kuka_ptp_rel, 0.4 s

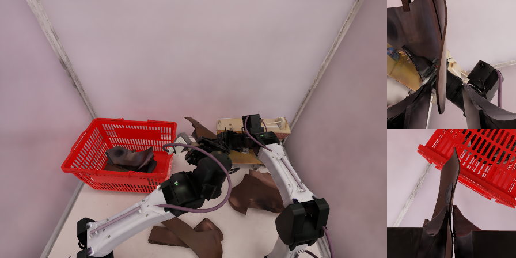R joints 8 101 102 -47 -34 109, 438 -117 298, 48 64 -60, -85 15 -51, 4. L joints -69 109 123 -27 -66 -71, 315 -99 427, 99 -1 -11, 10 -50 86, 37. Camera -68 -22 878, 71 -2 -71, -3 -100 0

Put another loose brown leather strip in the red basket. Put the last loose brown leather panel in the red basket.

R: GRIP(0.0)
L: PTP_REL {A1 0.17, A2 -0.12, A3 -0.25, A4 -0.01, A5 0.42, A6 0.03}
L: GRIP(29.8)
